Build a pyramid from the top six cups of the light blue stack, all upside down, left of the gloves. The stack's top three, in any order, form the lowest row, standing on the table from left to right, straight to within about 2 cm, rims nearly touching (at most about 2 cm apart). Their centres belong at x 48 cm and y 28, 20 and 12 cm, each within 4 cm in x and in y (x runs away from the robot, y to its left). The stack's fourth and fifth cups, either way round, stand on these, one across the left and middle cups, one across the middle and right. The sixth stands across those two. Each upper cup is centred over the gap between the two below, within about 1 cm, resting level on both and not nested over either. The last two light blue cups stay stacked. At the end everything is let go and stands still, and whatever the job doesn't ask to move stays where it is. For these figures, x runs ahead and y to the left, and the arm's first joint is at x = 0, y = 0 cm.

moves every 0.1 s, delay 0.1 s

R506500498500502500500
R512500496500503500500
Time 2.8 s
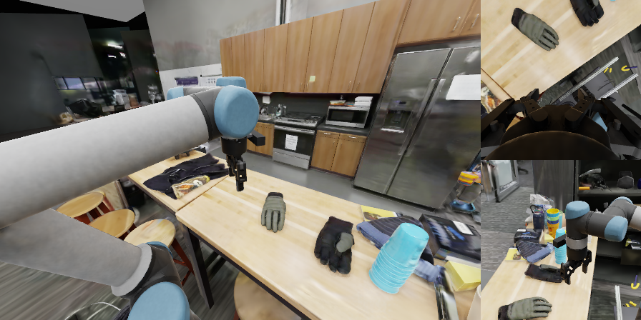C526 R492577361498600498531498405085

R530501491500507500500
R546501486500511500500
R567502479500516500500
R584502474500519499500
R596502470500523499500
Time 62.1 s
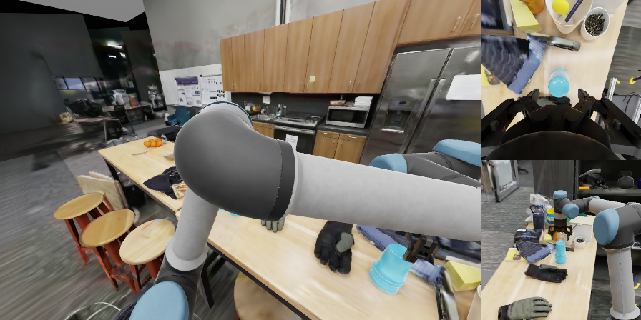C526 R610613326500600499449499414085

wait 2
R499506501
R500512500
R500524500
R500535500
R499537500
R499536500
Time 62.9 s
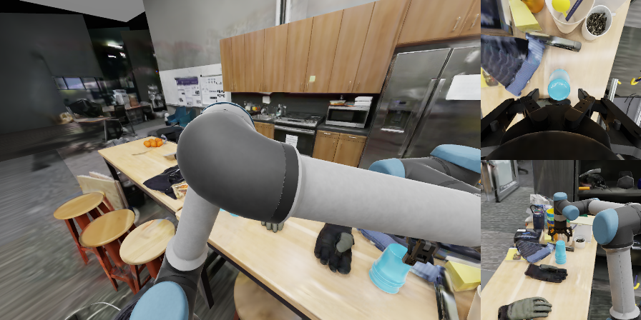C526 R611617326500600499449500414085

R499529500
R498523500
R498515500500500501460
R498509500500500501460
R498506500500500501460
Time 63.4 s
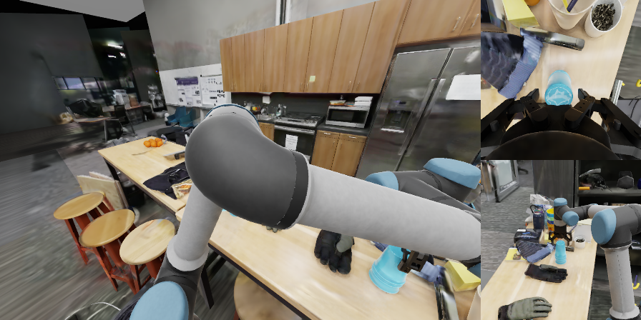C526 R611624326500600499449500414084

R498504500500500500460
R498504500500500500460
R498503500500500500460
R498503500500500500460
R498503500500500501460
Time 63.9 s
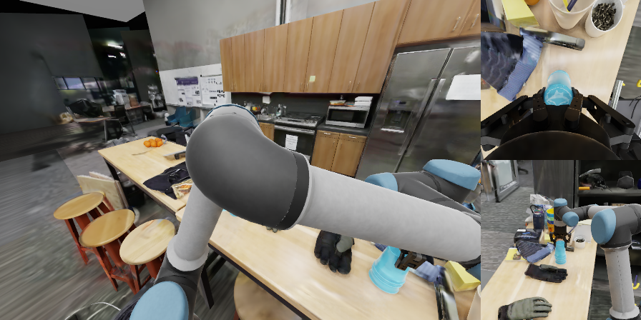C526 R611624326501600499449500414051

R498503500500500501460
R498503500
R498496500
R498489500
R498470500
R499451500
R499427500
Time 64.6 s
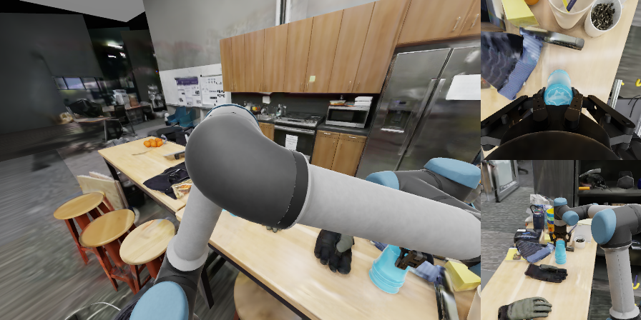C526 R611622326500600499449499414051

R499409501
R490403506
R482403512
R463413525
R446424537
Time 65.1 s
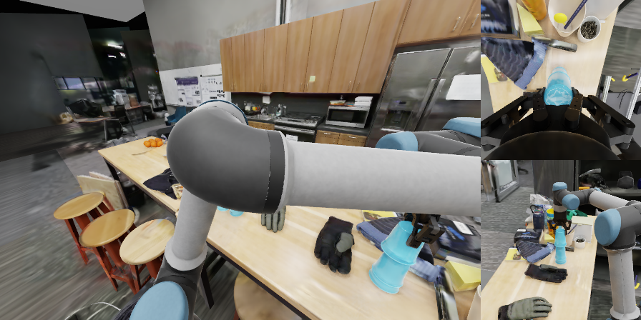C526 R609598327499600499449499414051

R430440548
R418454556
R410467561
R405477563
R403483564
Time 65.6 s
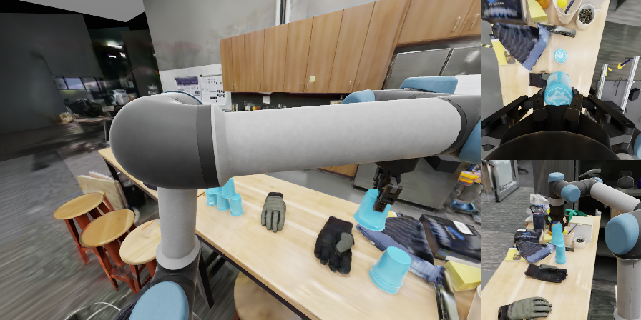C526 R589581341500600499449499414051

R402486565
R402488565
R401489565
R401489564
R401489564
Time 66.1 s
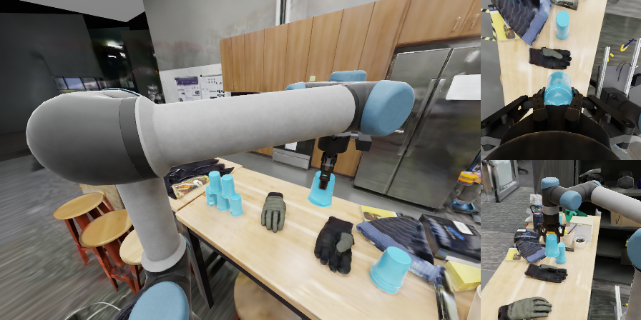C526 R560577360500600499449499414051

R401489564
R401489564
R401489564
R401489564
R400490564
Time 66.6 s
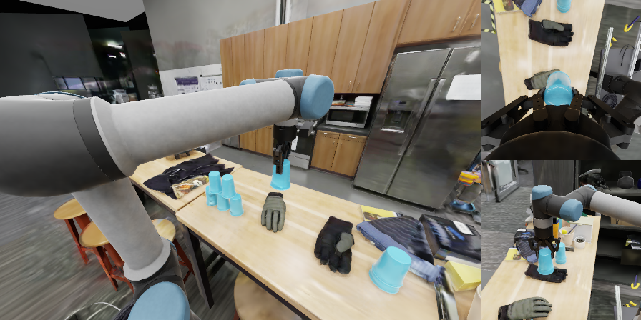C526 R534574378500600499449499414051

R400490563
R401489563
R401488563
R402493564
R402497564
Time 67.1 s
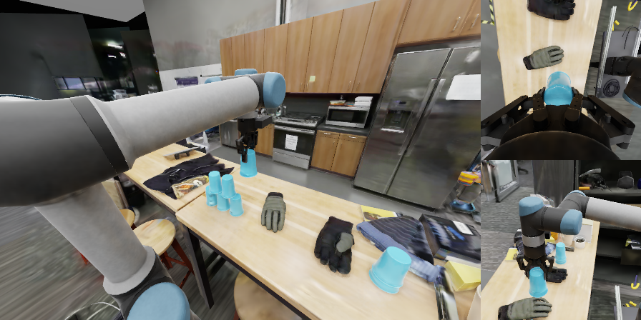C526 R501571399500600499449499414051

R410509559
R418519554
R438531541
R454540530
R471540518
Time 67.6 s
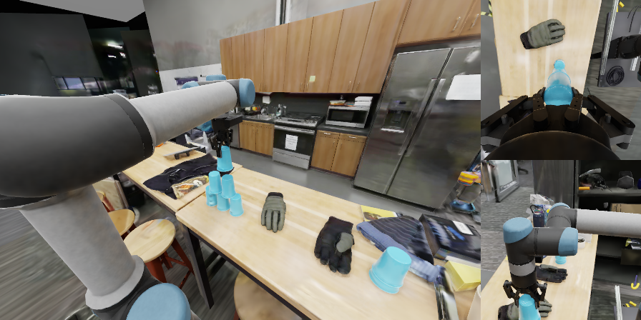C526 R476575416500600499449499414051

R483538510
R491530505
R495523502
R497515501
R498509500
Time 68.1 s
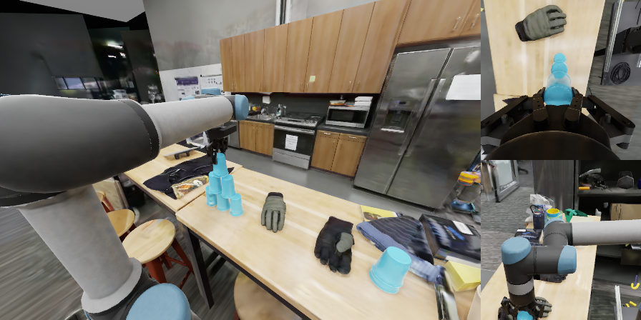C526 R471584419500600500449500414051

R498506500
R498504500
R498503500
R498502500
hold
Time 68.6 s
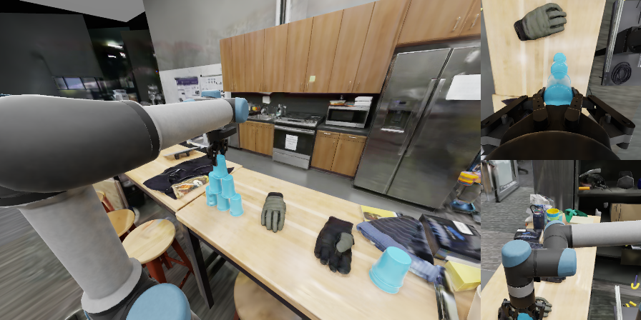C526 R471586419500600499449500414051

hold
hold
R499500500500500500534
R500500500500500500534
R500499500500500500534
R500497499500500500534
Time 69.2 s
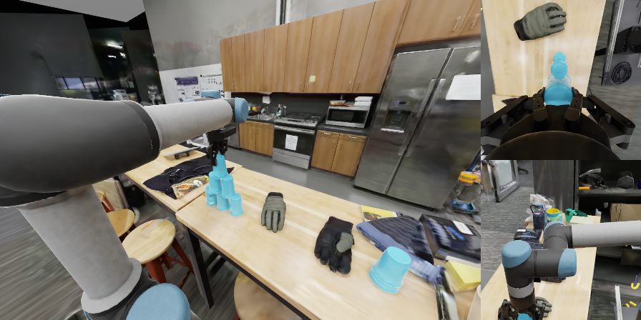C526 R470586419500600500449500414055

R500491499500500500526
R500484499500500500510
R500464500
R500447500
R500436500
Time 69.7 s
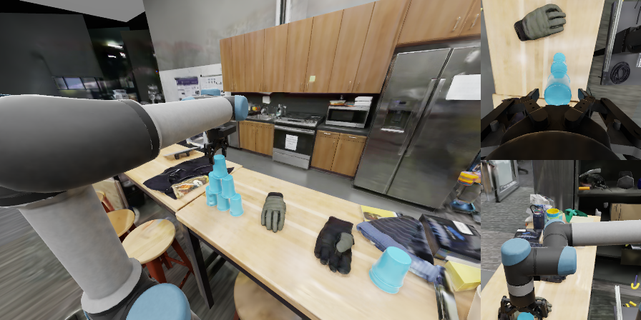C526 R470583419500600499449499414085

R500431500
R500440500
R500451500
R500467500
R500479500
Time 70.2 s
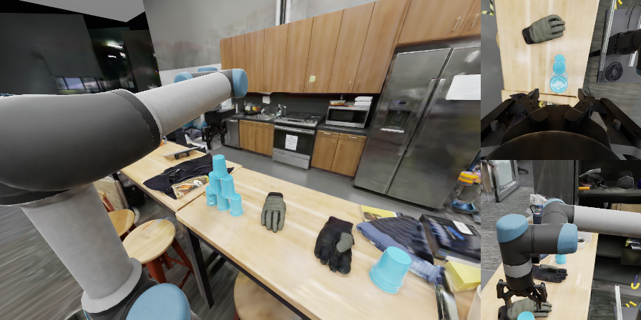C526 R470566419500600499449499414084

R500488500
R500493500
R500495500
R500496500
R500498500
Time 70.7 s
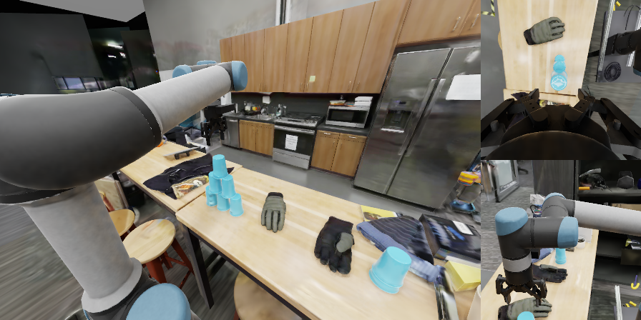C526 R470562419500600499449499414084

hold
hold
hold
hold
hold
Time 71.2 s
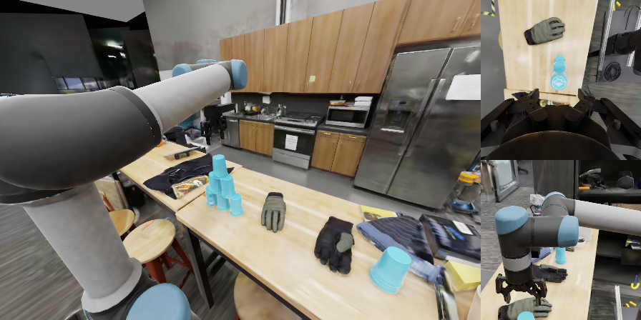C526 R470562419500600500449500414084

hold
hold
hold
hold
hold
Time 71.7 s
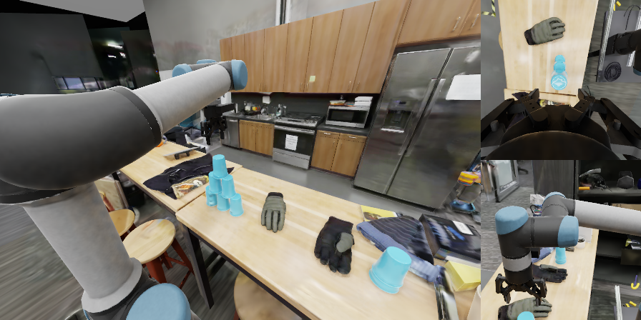C526 R470562419500600500449500414084

hold
hold
hold
hold
hold
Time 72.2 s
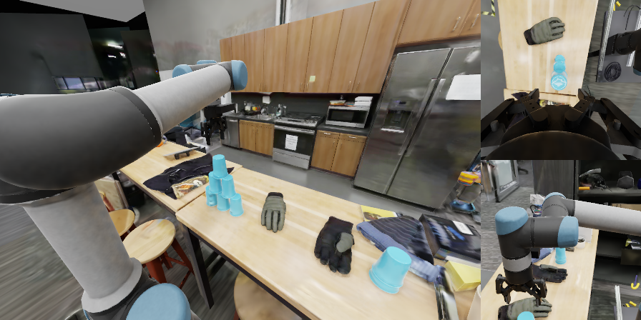C526 R470562419500600500449500414084

done
